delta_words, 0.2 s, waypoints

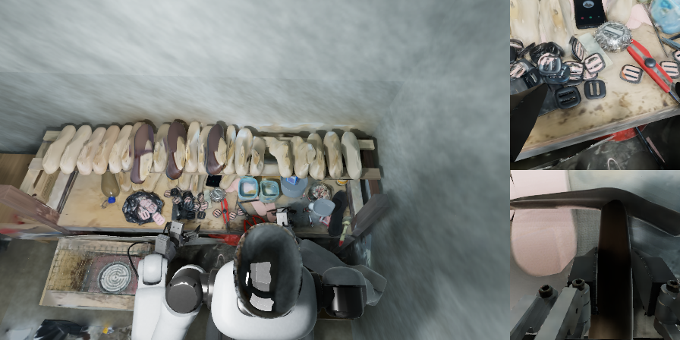R 143 1317 463, 11 81 58, 99 -15 3, 27. L -290 1173 395, 25 57 78, 95 -1 -30, 98. Camera 1340, 0 87 49, 100 0 0

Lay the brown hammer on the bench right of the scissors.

R right 1 away 1 tipaway 0 open 29
